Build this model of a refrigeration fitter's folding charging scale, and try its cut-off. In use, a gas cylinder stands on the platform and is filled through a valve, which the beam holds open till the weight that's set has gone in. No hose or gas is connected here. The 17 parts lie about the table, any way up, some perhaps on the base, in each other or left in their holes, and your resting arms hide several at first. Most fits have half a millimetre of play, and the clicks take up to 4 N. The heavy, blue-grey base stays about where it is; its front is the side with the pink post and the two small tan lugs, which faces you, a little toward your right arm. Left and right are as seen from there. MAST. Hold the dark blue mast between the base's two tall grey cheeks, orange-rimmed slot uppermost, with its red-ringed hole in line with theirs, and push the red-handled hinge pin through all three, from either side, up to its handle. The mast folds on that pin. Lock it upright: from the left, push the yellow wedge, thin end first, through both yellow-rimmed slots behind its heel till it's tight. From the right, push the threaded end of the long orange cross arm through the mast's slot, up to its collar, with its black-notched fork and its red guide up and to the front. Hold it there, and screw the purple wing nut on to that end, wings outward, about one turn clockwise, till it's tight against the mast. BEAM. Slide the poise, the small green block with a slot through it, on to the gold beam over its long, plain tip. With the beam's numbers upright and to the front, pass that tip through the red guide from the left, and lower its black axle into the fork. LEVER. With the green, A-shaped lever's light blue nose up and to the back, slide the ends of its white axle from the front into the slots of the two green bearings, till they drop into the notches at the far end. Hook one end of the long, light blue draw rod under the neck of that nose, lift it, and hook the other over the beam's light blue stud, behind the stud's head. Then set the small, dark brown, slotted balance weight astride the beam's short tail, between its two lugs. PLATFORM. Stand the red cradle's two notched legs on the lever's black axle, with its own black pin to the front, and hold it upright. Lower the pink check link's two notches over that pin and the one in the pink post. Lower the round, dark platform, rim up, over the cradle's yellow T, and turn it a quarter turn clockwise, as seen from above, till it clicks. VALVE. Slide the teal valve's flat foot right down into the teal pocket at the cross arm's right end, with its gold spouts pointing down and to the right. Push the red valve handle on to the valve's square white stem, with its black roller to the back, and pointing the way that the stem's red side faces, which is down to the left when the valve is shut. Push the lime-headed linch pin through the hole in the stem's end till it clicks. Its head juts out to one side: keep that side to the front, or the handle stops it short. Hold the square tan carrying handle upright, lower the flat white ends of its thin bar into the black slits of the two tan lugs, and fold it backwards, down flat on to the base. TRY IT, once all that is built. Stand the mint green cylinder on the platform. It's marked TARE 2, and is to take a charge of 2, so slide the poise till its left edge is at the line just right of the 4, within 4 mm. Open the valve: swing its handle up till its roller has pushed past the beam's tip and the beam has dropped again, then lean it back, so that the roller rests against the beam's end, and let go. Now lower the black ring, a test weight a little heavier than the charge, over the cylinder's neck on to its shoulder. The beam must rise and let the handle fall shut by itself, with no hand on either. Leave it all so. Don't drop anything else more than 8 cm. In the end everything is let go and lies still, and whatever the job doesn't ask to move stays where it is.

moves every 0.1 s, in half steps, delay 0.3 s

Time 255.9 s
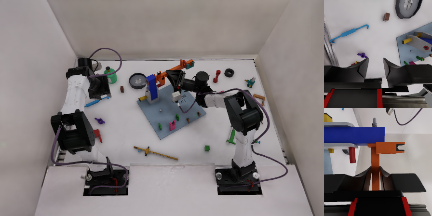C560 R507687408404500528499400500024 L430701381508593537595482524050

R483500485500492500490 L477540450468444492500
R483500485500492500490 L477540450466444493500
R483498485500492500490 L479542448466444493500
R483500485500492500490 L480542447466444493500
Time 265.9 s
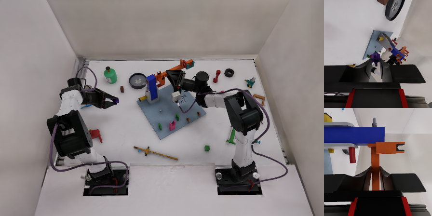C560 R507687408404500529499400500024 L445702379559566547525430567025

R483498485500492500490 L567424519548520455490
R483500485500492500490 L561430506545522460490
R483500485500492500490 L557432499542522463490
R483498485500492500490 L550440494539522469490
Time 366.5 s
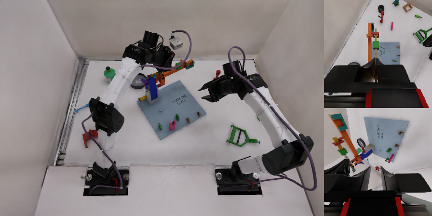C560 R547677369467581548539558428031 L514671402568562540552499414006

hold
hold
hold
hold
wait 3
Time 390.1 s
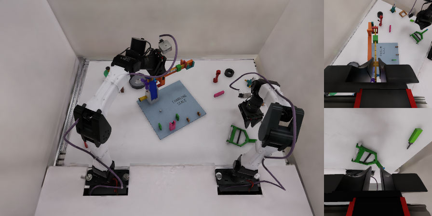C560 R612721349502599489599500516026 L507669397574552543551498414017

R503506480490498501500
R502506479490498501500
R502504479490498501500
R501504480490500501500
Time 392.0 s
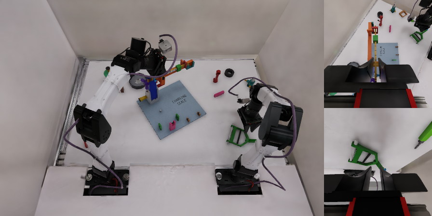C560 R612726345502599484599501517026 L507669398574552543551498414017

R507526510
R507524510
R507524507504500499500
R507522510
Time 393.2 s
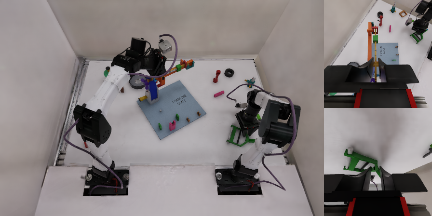C560 R612735343502599483599501517026 L507669398574552543551498414017

R505506509
R504504507
R504504504
hold
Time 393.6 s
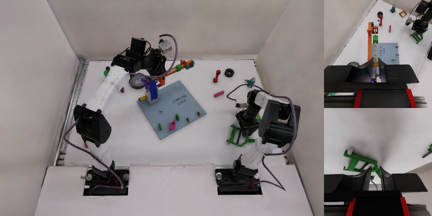C560 R613735343502599484599500517026 L507669398574552543551498414017

hold
hold
hold
R499500499499500501474
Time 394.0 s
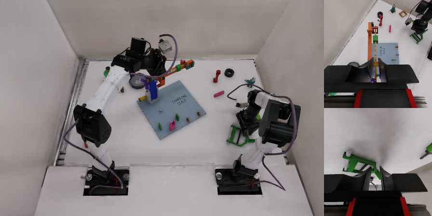C560 R613735344503599485599500517026 L507669398574552543551498414017

R499500499499500501474
R499500499499500501485
R499498499499502501492
R499498499499500501492
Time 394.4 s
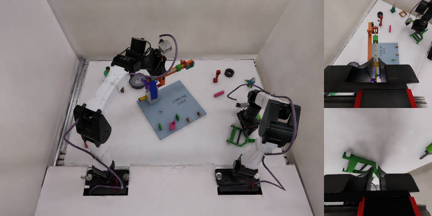C560 R613735344503599485599500517009 L507669398574552543551498414017

R499498499499500501492
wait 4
R496474493496500501492 L484490524514500509500
R495448486494500503492 L466480549526500516500
R496446487 L466484549526500516500
R487432498500490500492 L453496555526498522500
R477420505504482499492 L447518555520500527500
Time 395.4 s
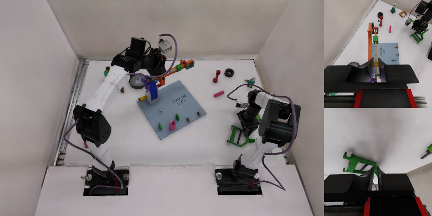C560 R613735343502599483599501517009 L507667399574551544551501414017

R476422509507480499492 L453522552518500527500
R466426516509472497492 L444548539504500524500
R460436513507468499492 L437584524487500524500
R453442514507464499492 L432608515475500523500
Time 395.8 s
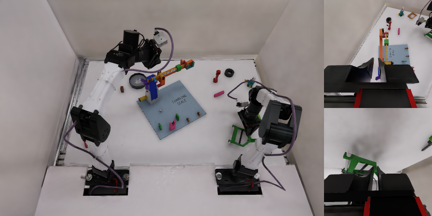C560 R612728342501598479598503520009 L500658406571545554552518417017

R453442514509462497492 L430624508467500520500
R454444513510464499492 L436632497463500516500
R456444511510464499492 L441632484460502513500
R469454508509472497492 L461616479463504510500
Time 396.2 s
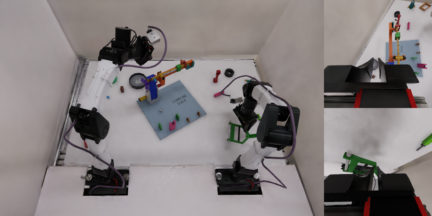C560 R606721344504598480594503534009 L489660411565549558553525419017

R467456506509472497492 L464616471460504507500
R463456505509470497492 L464620465456502506500
R456452506511466498492 L457634458449500504500
R446448504513458499492 L453640448441496501500
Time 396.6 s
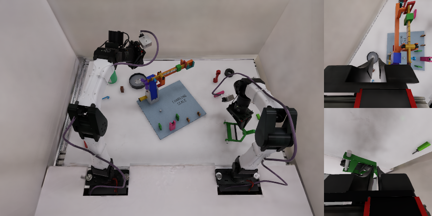C560 R600716346506598482587504549009 L479669412561557555555520419017

R443444498513454499492 L459642437434494497500
R456452497510464499492 L476620440442496497500
R455452493510462499492 L485616429439496494500
R455452490510460499492 L488614420434494491500
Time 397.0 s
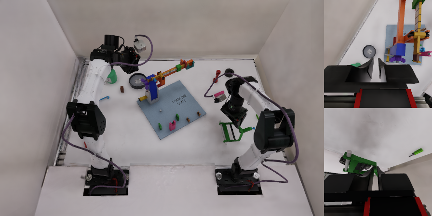C560 R592711346510598484575503566009 L471681409558566548559506420017

R462458492510466499492 L492602428442494491500
R454452489510460502492 L490606419435490490500
R454450486510458502492 L490606411431490488500
R447446481510450502492 L493604399424488486500
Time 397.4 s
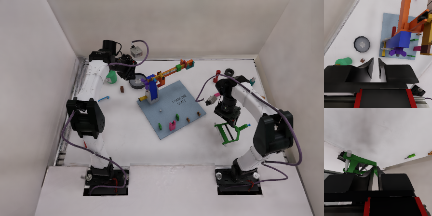C560 R584707344513598486561503579009 L467690403557573537562491422017

R438444478511444503492 L490602394421486486500
R443446483508444503492 L493594388420486485500
R445450488508446503492 L496584385420486485500
R442454500508444503492 L499576385423486485500
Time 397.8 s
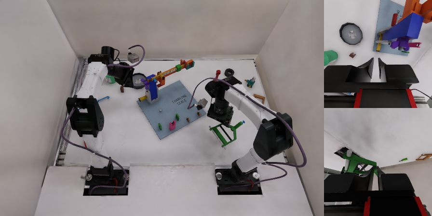C560 R577703343514598489545503589009 L464697396558577527566476429017

R439458508508444503492 L502570385423484485500
R436462519507444502492 L505564388424484484500
R438472528506450500492 L506554398430486484500
R448478530506458500492 L508546407437488485500
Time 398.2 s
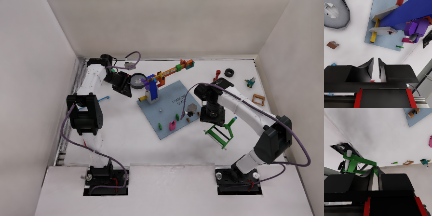C560 R566697341514599496515502599009 L461706385560580510570455444017

R457484527504466502492 L510540417444490487500
R465484522506474503492 L511534427451492489500
R468486519506480503492 L510530435456494489500
R473488515507484502492 L510528438458496490500
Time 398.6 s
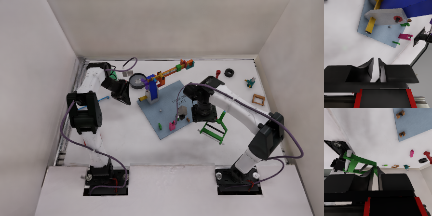C560 R558694345514599499495502600009 L460711378562579501571444457017

R474488513507486502492 L509528439459496489500
R476488512507488502492 L510526441459496489500
R476488512507488502492 L510526441459496489500
R476488512506488503492 L510526441461496490500
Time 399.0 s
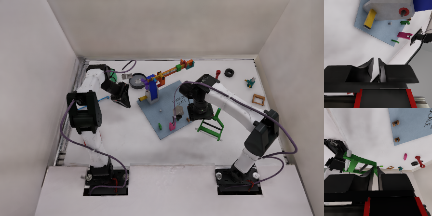C560 R555694348514599500487502599009 L460713376563578497572441463017

R480488511506490503492 L512524442463498490500
R484488507506492503492 L512522445463498490500
R489488502506494503492 L513518449466498491500
R490488501506496503492 L511516451468498492500
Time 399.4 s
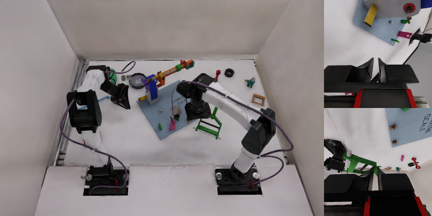C560 R552694349514599501483501599009 L460714374563577495571439466017

R490488501506496503492 L511516451469498491500
R490488501507496502492 L511516451469498491500
R493490501504496502492 L511514456471498492500
R496492501 L507506469479500495500
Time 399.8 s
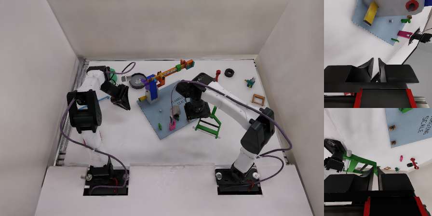C560 R552694350514599501482501598009 L460715373564577493571438468017

R499494501 L505498482489500497500
L502494490
L502494496
hold
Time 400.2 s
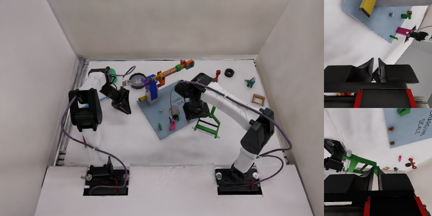C560 R550693350513599503480500598009 L461717368566573484569432476017

hold
hold
hold
hold
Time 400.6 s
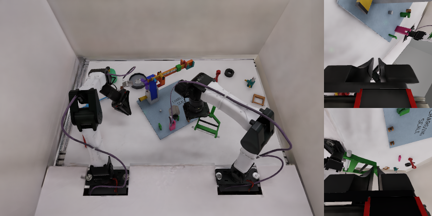C560 R550693350513599503480500598009 L461717367567572483569431478017

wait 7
R478500515500484500492 L501502483487496498500
R454498530501466499492 L501504463470490495500
R428502543501454499492 L499508449461486493500
R418514550499448496492 L497510442452482493500
R435522539497458494492 L497508453456484494500
R437522538497458494492 L501508469468488495500
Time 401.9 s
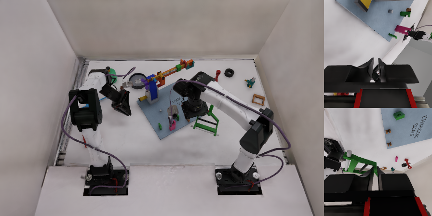C560 R546691352511599506473497596009 L461717365567571481569430481017

R435520536499458496492 L505508479475492496500
R432516536500460497492 L505508482479494495500
R428528535499460496492 L503508486480494497500
R425534532500460494492 L503508486483494497500
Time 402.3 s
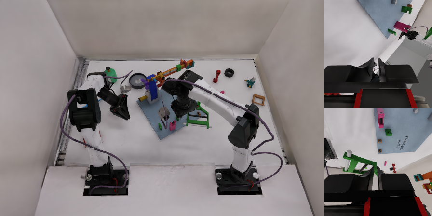C560 R535692358510599508452497588009 L460717360570568477568427493017

R428534532500460494492 L502510487483496497500
R424542530502460496492 L500508489484496498500
R421546530503460497492 L502504493490498498500
R418550530504460499492
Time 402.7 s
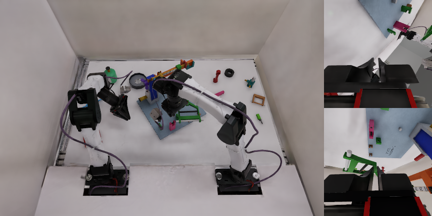C560 R522694363507599511434496575009 L460717359571566475568426497017

R413558527506460500492 L501496499
R412562526506460500492
R429554521506468500492
R439548519504474502492
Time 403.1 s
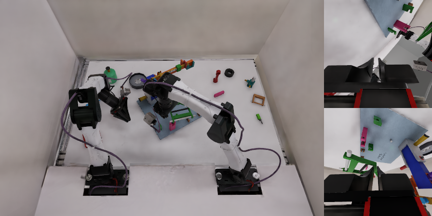C560 R512699366507599513423497563009 L461718358571564472567426502017

R447544517503478500492
R456538517503484500492
R461538514503486500492
R473538509501490499492
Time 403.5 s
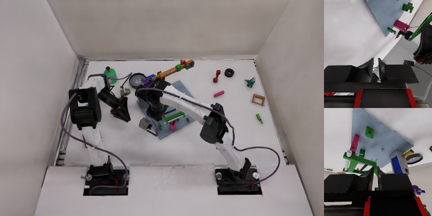C560 R502706367505599514413497549009 L461718358572564472567426502017

R477534508503492500492
R483538508501494499492
R486546508
R491546505
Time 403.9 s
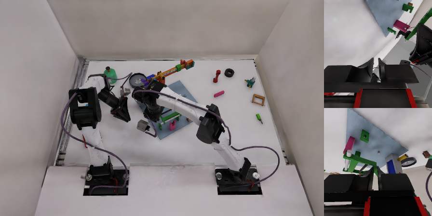C560 R498708367504599515411496545009 L461718358572564472567426502017

R494548505
R496544504
R496546504
R496542504
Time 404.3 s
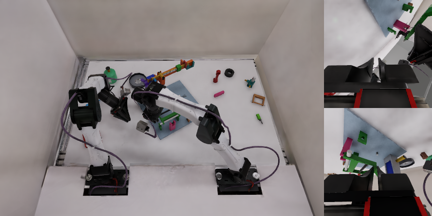C560 R497710368503599516410496543009 L461718358572564472567426502017

R496538504
R500536503500498497492
R500530503
R497520503
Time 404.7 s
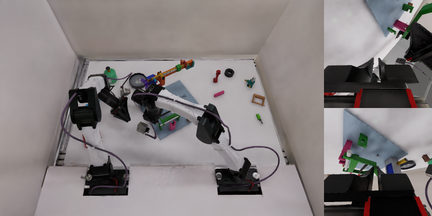C560 R497713367504599515410497543009 L461718358572564472567426502017

R496514504
R496514504
R497514506
R498514504
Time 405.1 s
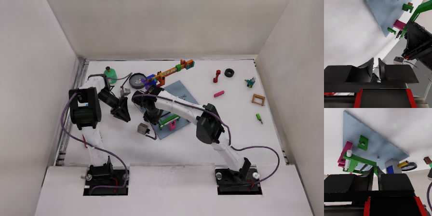C560 R497716367505599514410498543009 L461718358572564472567426502017

R498514504
R500512503
R500506503
R500506500
R501506499
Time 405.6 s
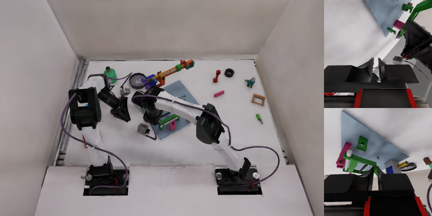C560 R497717368504599515409498542009 L461718358572564472567426502017

R501506499
R501504499
hold
hold
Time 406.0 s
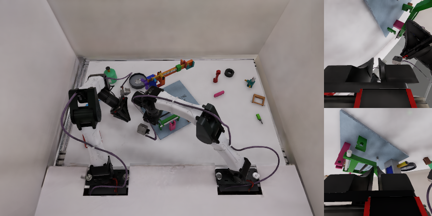C560 R497717368504599515409497542009 L461718358572564472567426502017

hold
R501504499
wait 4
R501502501
R501504501
R500506500
R500508500500500497492
R499508501
R499508501
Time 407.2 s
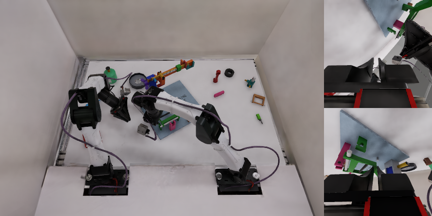C560 R497718368505599515409498542009 L461718358572564472567426502017

R497504503
R497500503
R497498503
R497496503
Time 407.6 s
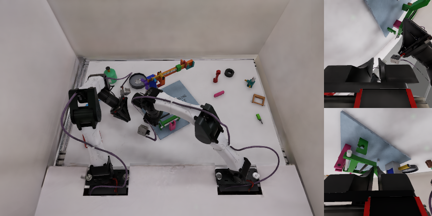C560 R498720367507599514409500542009 L461718358572564472567426502017

R496496501
R496496501
R497496503
hold
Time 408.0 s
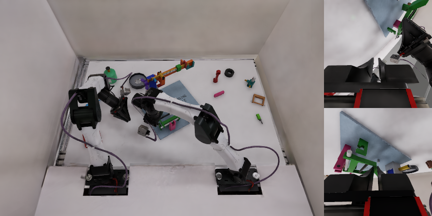C560 R497720368507599514409500542009 L461718358572564472567426502017

R500498500
hold
hold
R499496501
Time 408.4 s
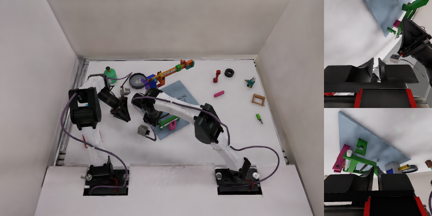C560 R497720368506599515409500542009 L461718358572564472567426502017

R499494501
R499496501
R499496501
R500496500
R500496500
R500496500
R500496500
hold
R500496500
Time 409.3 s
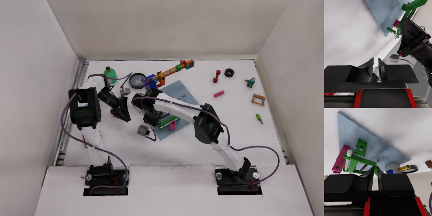C560 R497721368506599515409499542009 L461718358572564473567426501017

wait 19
R500498500
hold
hold
hold
R501504499
R501504499
R501504499
hold
hold
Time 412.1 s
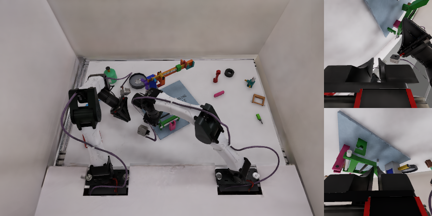C560 R497721368506599515409499542009 L461718358572564473567426501017

hold
R500502500
hold
hold
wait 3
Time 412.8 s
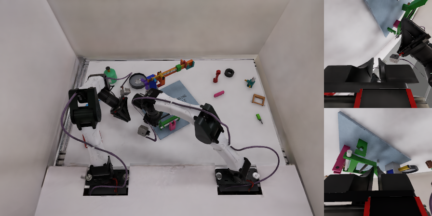C560 R497721368506599515409499542009 L461718358572564473567426501017

hold
hold
R500502500
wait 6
R500502500
hold
R500504500
hold
R500504500
R500504500
R500506500
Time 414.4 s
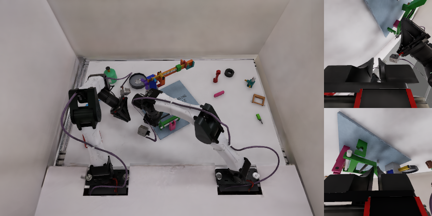C560 R497721368506599515409499542009 L461718358572564473567426501017

R500508500
R499508501
R499506501
R499504501
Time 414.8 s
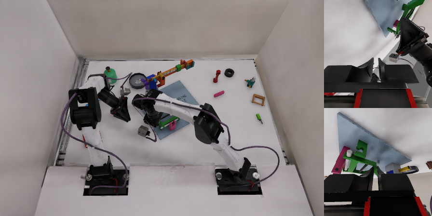C560 R497722368506599515409500542009 L461718358572564473567426501017

hold
hold
hold
hold
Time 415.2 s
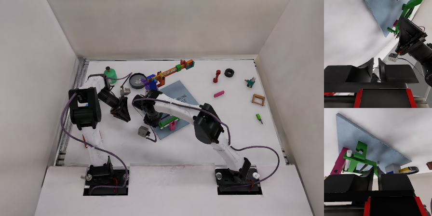C560 R497723368506599515409499542009 L461718358572564473567426501017

R500502500
R500504500
R500506500
R500508500
R499506501
R499506501
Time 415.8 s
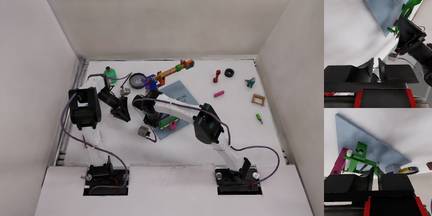C560 R497724368506599515409499542009 L461718358572564473567426501017

hold
hold
hold
R500504500
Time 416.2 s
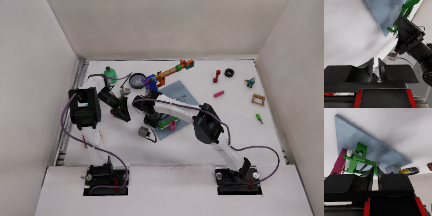C560 R497725368506599515409499542009 L461718358572564473567426501017

R501504499
R501506499
R501504499
R499502501
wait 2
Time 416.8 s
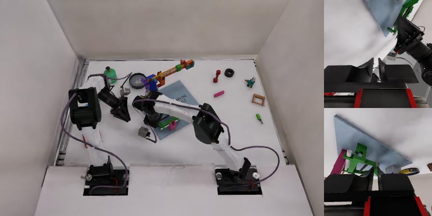C560 R497725367506599515409499542009 L461718358572564473567426501017

hold
R499502501
hold
hold
hold
R500504500
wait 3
R501504501
R501504501
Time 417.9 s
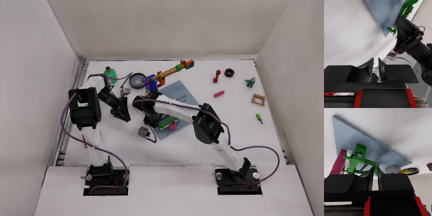C560 R497725368506599515409499542009 L461718358572564473567426501017

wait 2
R501504501
hold
R500504503
R500504503
R498502504
R498502504
R497502506
R498504504
R497506503
R497508500
R497508500
